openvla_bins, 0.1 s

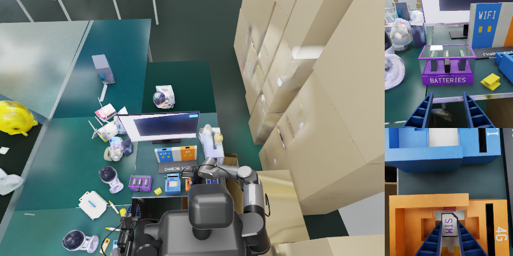R 0 383 1443, -33 53 78, -3 -84 55, 19. L -363 497 1296, 4 -72 69, 100 3 -3, 40. Camera 1450, 0 -55 -83

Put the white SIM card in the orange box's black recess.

128 127 128 128 128 129 43 128 128 128 128 128 128 98
